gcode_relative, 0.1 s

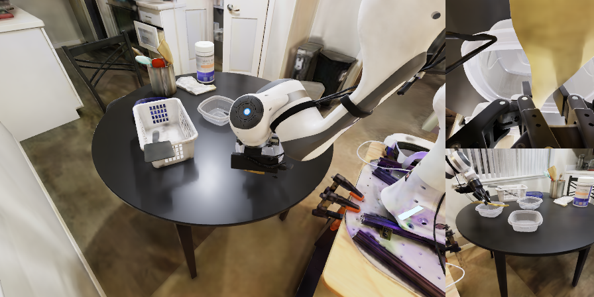R 469 110 74, 15 -61 -78, 91 39 -13, 29. Camera 251 613 558, 44 -58 -69, -79 -62 2

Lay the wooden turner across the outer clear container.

G91 G1 X0.0 Y0.0 Z0.0 A-0.1 B-0.1 C0.2 S51.7
